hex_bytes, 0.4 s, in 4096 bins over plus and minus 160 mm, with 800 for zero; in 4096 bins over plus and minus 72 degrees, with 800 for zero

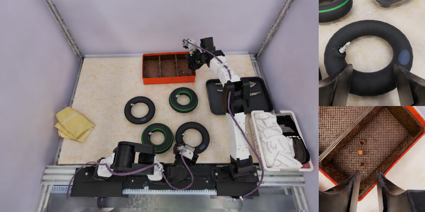R 151 881 756, -49 69 54, 69 -8 72, 25. L 113 925 284, 48 10 87, 88 -2 -48, 65. Camera 979, -3 88 48, 100 4 0

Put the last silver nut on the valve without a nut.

4A68F142B7CA6948E2B578008017FC8008008003B7
